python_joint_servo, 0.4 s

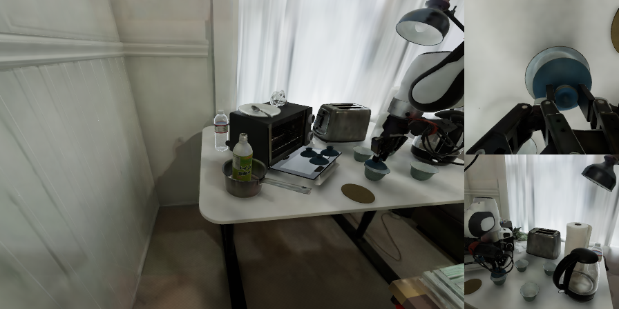R joints 0 3 6 -154 -2 163 3, 424 48 90, 6 1 -100, -9 100 0, 27. Camera -75 690 433, 86 -16 -48, -17 -98 1
arm.servo_j([0.003, 0.057, 0.096, -2.694, -0.043, 2.842, 0.058])
arm.gripper.move(0.027)

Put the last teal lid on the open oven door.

arm.servo_j([0.100, 0.025, 0.231, -2.549, -0.096, 2.585, 0.332])
arm.gripper.move(0.000)
